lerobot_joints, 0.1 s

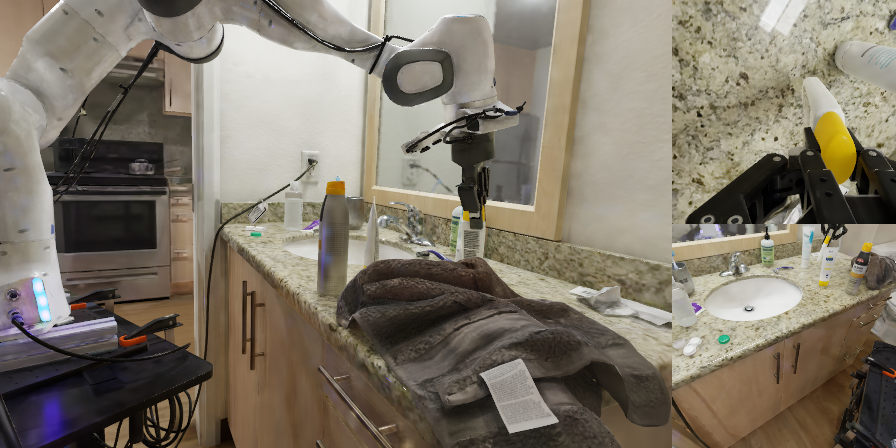R joints -35 41 -21 -76 30 127 19, 540 -578 131, 28 -5 -96, 96 9 27, 22. Camera -217 -814 224, 80 59 -15, 60 -80 4
{"j1.pos": -34.7, "j2.pos": 41.1, "j3.pos": -20.5, "j4.pos": -76.5, "j5.pos": 29.6, "j6.pos": 126.7, "j7.pos": 19.4, "grip.pos": 25}

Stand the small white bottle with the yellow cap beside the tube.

{"j1.pos": -28.6, "j2.pos": 32.6, "j3.pos": -22.9, "j4.pos": -88.7, "j5.pos": 26.8, "j6.pos": 130.0, "j7.pos": 24.6, "grip.pos": 0}
